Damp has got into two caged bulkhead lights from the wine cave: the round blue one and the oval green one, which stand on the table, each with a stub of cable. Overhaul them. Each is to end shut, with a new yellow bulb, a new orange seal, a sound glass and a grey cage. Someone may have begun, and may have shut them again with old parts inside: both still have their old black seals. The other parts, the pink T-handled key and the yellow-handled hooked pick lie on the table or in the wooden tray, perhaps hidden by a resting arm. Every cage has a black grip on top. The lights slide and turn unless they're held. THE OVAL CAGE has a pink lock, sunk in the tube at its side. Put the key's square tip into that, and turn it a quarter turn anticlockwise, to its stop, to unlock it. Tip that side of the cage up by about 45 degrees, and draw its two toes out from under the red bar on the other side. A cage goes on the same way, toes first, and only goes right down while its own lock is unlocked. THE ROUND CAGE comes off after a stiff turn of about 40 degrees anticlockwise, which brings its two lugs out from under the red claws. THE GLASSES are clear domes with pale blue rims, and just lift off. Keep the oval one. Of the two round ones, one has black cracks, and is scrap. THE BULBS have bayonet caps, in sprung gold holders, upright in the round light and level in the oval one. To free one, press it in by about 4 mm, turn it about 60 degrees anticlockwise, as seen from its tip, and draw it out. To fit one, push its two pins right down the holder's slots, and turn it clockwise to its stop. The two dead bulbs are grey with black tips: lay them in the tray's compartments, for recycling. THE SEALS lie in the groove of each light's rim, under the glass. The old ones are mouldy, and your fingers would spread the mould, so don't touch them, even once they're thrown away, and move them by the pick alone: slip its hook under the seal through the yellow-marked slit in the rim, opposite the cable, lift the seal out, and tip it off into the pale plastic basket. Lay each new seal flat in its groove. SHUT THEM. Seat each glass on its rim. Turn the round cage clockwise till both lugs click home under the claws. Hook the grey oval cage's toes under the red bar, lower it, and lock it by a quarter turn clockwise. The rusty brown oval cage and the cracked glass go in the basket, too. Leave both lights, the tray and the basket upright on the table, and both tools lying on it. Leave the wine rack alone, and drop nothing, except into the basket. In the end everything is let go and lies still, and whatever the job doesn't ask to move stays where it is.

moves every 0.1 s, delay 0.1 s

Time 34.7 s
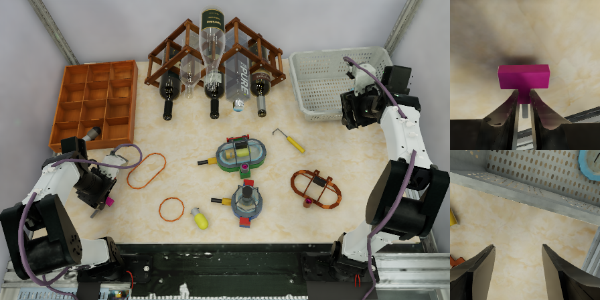C561 R587706387480576561593495536050 L401736334507599512585500447011

R473520446488478501494 L502482495
R473521448488479501500 L502490494
R472520446488478502495 L501491497
R470520445488477502495 L501491499
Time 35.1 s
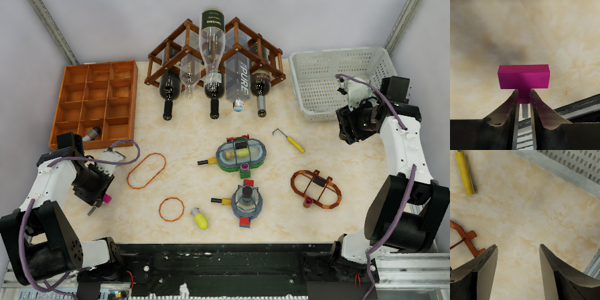C561 R582708376473580554586495550044 L401732333508599512585500447011

R471520446488478502500 L501491500
R470519445488478502494 L500492501
R471519447488479503494 L500493502
R473519449488480503500 L500496502
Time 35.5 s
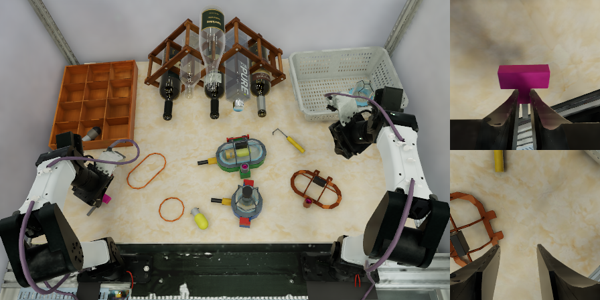C561 R576710365467583545576495565038 L401730333507599512585500447011

R477517456488483504500
R480516460488485504495
R482515463489487504495
R482515464489489504500
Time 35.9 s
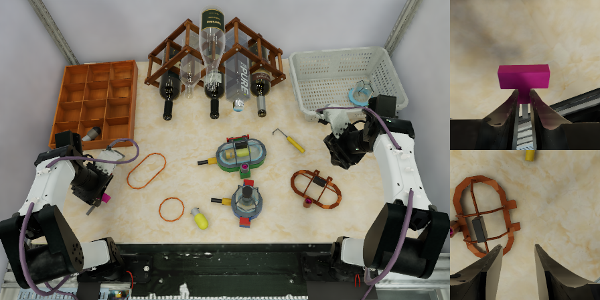C561 R572711357462585537567497574033 L401730333507599512585500447011

R483514466490490504500
R485512469490491504500
R486513470490492504500
R487513471490492504500
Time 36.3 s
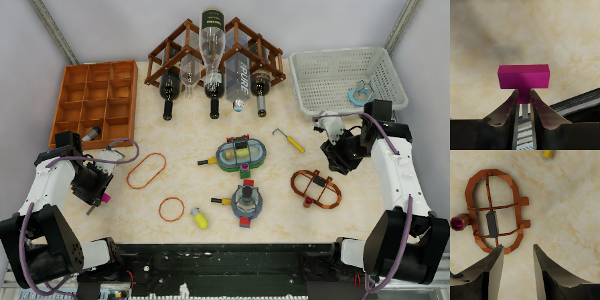C561 R569712353461586533562498578031 L401730333508599512585500447011

R486514470490492505500
R487513472490493505500
R489512475490494505500
R489511477490495505500
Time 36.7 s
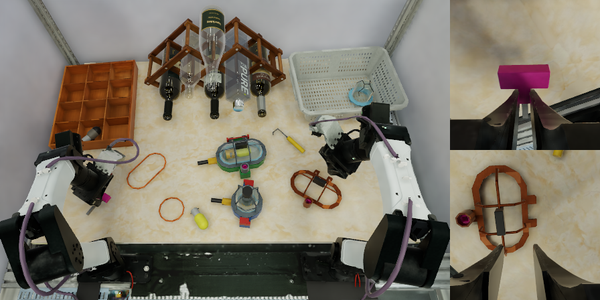C561 R568713351460586531559499581031 L401730333508599512585500447011

R490511479491495505500
R490510480491496505500
R491510480491496505500
R492509482492497504500
